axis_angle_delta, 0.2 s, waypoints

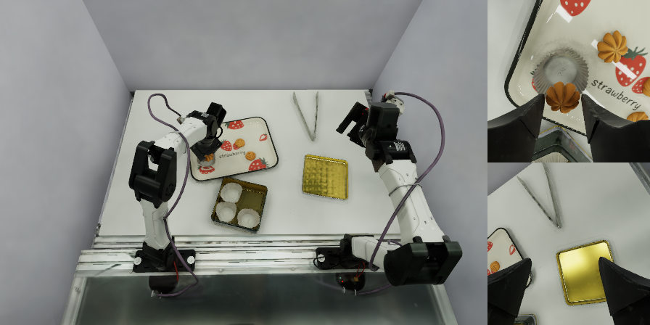R 345 -316 260, 81 -18 -55, -40 -87 -30, 83. L 380 177 71, 28 26 -92, 69 -72 1, 43. Camera -169 45 952, 50 -1 -86, -1 -100 0

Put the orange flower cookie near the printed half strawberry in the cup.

right position: 0.0 0.0 0.0
left position: 0.3 0.5 0.4; rotation: -0.41 0.36 -0.84 1.3; gripper: 2.8
